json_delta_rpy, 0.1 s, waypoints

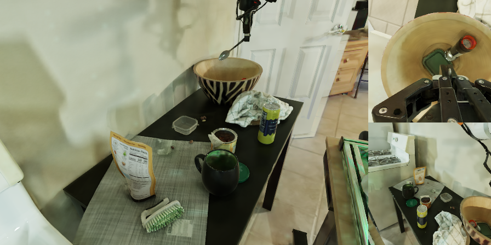R 494 -444 287, -3 -11 -99, -11 99 -11, 4. Camera 297 578 537, 37 -75 -55, -91 -42 -4

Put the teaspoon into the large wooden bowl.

{"arm": {"position": {"x": 5.3, "y": -4.5, "z": -3.5}, "rotation": {"roll": -1.0, "pitch": -0.3, "yaw": -0.9}, "grip": 0.01}}
